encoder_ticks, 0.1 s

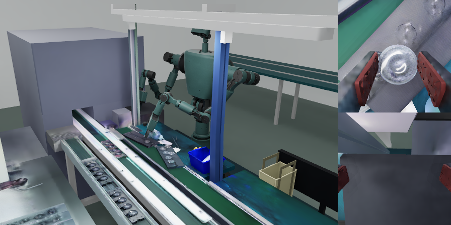R joints 112 -84 70 123 10 -126 -156, 323 -408 105, 28 1 -96, 3 -100 0, 86. L joints -104 -121 143 -78 16 88 -20, 458 -16 56, 34 -23 -91, -57 -82 -1, 35. Camera 1325 1549 863, -52 -78 -34, -83 55 0
3327,1093,2845,3448,2163,610,269,86,860,669,3676,1162,2225,3054,1824,35

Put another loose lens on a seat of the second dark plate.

3327,1093,2845,3448,2163,610,269,86,844,655,3664,1209,2223,3020,1818,25
